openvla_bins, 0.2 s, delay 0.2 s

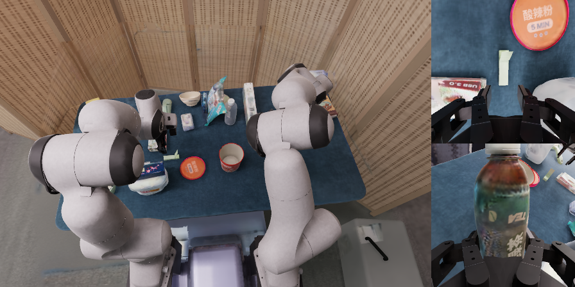R 233 -50 1158, -66 62 41, -65 -75 10, 53. L -237 16 1160, 3 58 81, 14 80 -58, 38. Camera 1117, -1 -49 -87

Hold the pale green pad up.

122 149 124 102 125 156 42 128 128 128 128 128 128 114
